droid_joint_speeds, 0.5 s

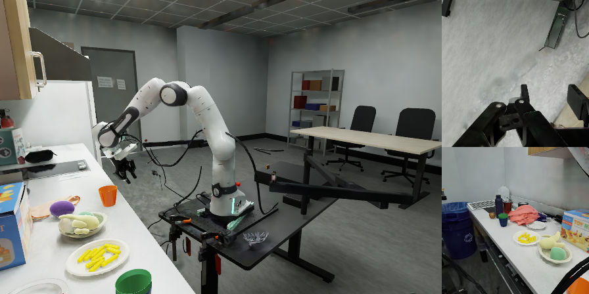R joints -49 28 -11 -105 -8 109 18, 236 -484 222, -38 22 -90, 90 32 -30, 48. Camera 869 803 707, -71 -67 -22, -69 73 0

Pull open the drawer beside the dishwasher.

[-0.44, 0.19, 0.12, 0.15, 0.57, -0.02, -0.61, 0.45]
